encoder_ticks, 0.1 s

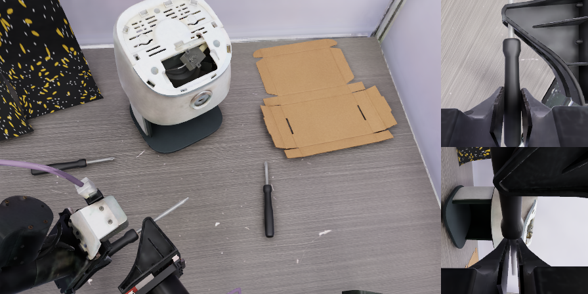R joints 80 99 37 61 43 -91, 204 72 206, 79 61 -1, 0 2 100, 6. L joints -39 48 52 -48 11 11, 163 135 213, 42 -61 -68, -82 -57 1, 19. Camera -2 2 866, 47 -7 -88, -3 -100 7
2963,3170,2472,2739,2538,1014,6,1600,2592,2638,1504,2179,2169,19

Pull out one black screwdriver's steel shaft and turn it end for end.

2967,3175,2473,2745,2513,1016,0,1602,2595,2639,1530,2179,2170,0
